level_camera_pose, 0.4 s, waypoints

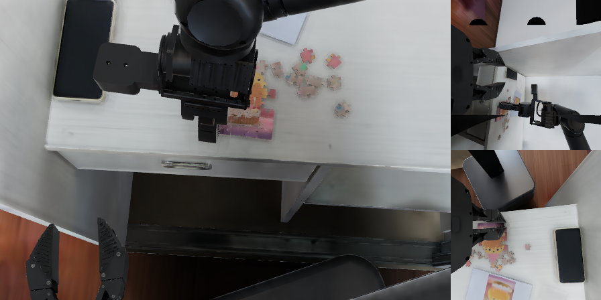R -20 773 239, 0 100 0, 14 0 99, 14. L -171 655 69, -14 26 95, 99 2 14, 50. Camera 797, 0 97 25, 100 0 0
R495693310500600500514500599014 L457664267486526595599502514050

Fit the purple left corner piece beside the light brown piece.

R494695310500600500515500599010
